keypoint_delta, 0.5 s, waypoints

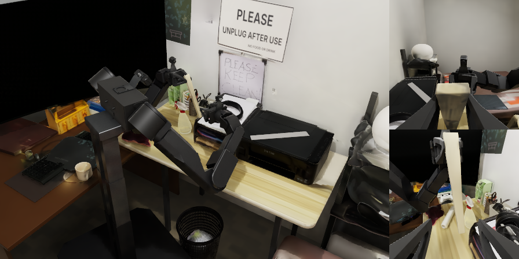R 59 909 1513, -61 3 79, 80 2 61, 62. L -36 813 1626, 75 -14 -64, -65 -2 -76, 32. Camera 1255, 0 56 83, 100 0 0

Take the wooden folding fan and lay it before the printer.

R493503510489495485490492498 L516507482501496508463495457
